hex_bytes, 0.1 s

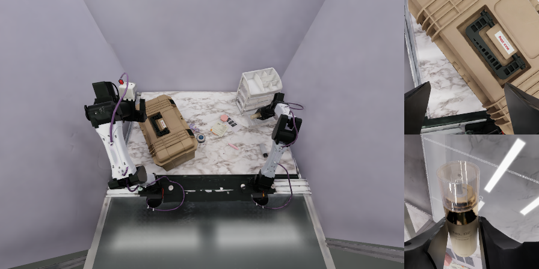R 427 913 689, -9 88 47, 36 47 -80, 34. L -305 582 437, 11 71 70, 99 0 -15, 86. Camera 953, 1 87 49, 100 -1 0

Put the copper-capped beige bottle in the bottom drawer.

8058077FF800800800BE1800800800800800800000
